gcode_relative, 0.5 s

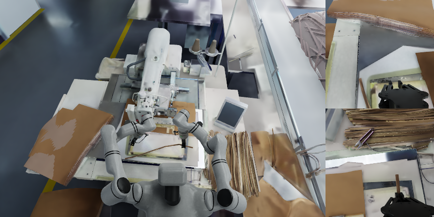R 351 -74 80, -2 -14 -99, -100 10 1, 7. L 363 279 41, 2 39 -92, 100 -6 0, 21. Camera -147 42 1201, 57 3 -82, 8 -100 1

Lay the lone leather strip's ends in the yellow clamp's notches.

T1 G91 G1 X1.6 Y-4.3 Z-26.8 A-3.1 B-0.2 C3.6 S0.0
T2 G91 G1 X-39.9 Y-12.7 Z-1.5 A1.9 B-0.2 C9.3 S21.1
